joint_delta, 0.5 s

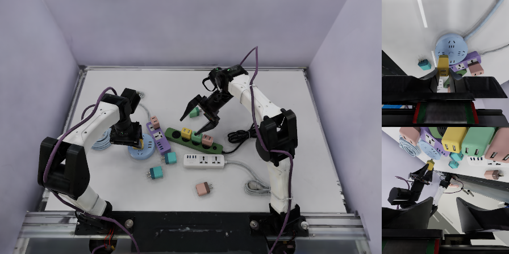R joints 26 125 117 -80 -47 58, 304 4 188, -30 67 -68, -58 -69 -43, 64. L joints -16 94 72 -68 -4 -105, 280 206 96, 2 8 -100, 100 -1 2, 27. Camera -162 -4 934, 52 1 -85, 1 -100 -1

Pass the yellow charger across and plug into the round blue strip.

R500500500500500500501 L500507497500510490473
